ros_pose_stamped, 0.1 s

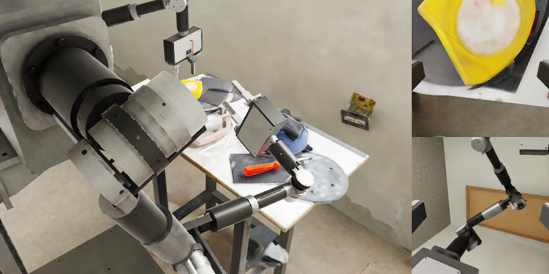R 452 -73 237, 0 93 37, 1 37 -93, 82. L 572 311 90, 0 -1 -100, -98 -21 0, 82. Camera -158 -720 795, 49 61 -62, 78 -63 0
right_pose: {position: {x: 0.4515, y: -0.0728, z: 0.2369}, orientation: {x: -0.559, y: -0.004, z: -0.003, w: 0.829}}
right_gripper: {position: 0.0820}
left_pose: {position: {x: 0.5717, y: 0.3106, z: 0.0901}, orientation: {x: 0.777, y: -0.630, z: 0.003, w: 0.003}}
left_gripper: {position: 0.0817}

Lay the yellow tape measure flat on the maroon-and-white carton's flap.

right_pose: {position: {x: 0.4502, y: -0.0697, z: 0.2356}, orientation: {x: -0.561, y: -0.005, z: -0.001, w: 0.828}}
left_pose: {position: {x: 0.5664, y: 0.3177, z: 0.0609}, orientation: {x: 0.784, y: -0.620, z: -0.001, w: 0.003}}
